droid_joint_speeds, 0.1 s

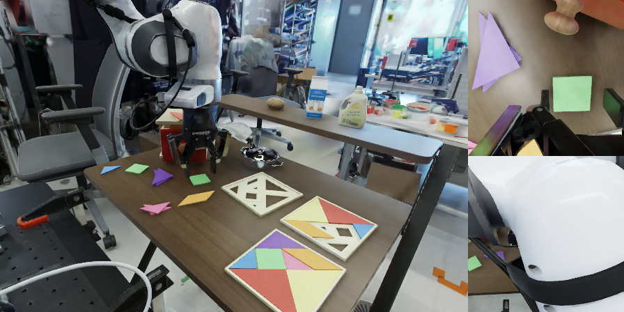R joints 36 44 -26 -111 34 148 97, 594 102 22, 0 1 -100, 94 -34 -1, 60. Camera 249 -348 318, 65 64 -41, 71 -70 4

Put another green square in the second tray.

[-0.01, 0.03, 0.01, 0.02, 0.01, 0.01, -0.01, 0.31]
